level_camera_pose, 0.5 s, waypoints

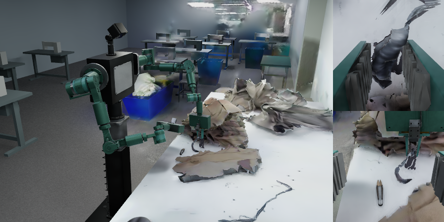R 71 743 1743, 40 34 85, 91 0 -42, 62. L 246 904 1939, 6 100 -4, -82 7 56, 23. Camera 1015, 0 34 94, 100 0 0
R518686686540534585591500458062 L562726735506600496418507556023

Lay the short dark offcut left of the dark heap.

R518686686540534585590501457062 L541684717502600500409502542000
